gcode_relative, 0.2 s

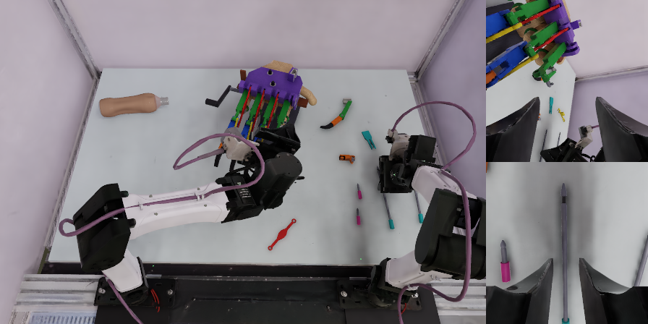R 297 -374 27, 49 2 -87, 3 -100 -1, 28. L 306 -52 263, 99 -1 -17, 15 -42 89, 62. Camera -174 18 958, 51 2 -86, 2 -100 -1

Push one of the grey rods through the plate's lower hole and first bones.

T1 G91 G1 X0.1 Y-0.2 Z0.7 A0.0 B0.0 C0.0 S28.2
T2 G91 G1 X0.0 Y0.0 Z0.0 A0.0 B0.0 C0.0 S62.6
